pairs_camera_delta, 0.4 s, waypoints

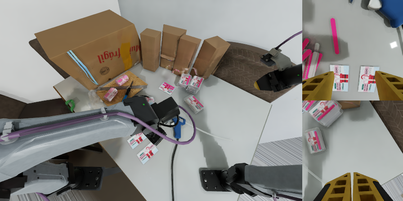R 427 -62 416, -13 15 98, 94 -28 17, 0. L 8 137 465, 12 42 90, 69 61 -38, 58. Camera 547, 0 -51 -86

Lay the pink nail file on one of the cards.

R: rotation rx=-0.1 ry=+0.0 rz=+0.1 | L: position x=+5 y=-30 z=+35 rotation rx=-1.8 ry=-3.7 rz=-0.5 grip=-1
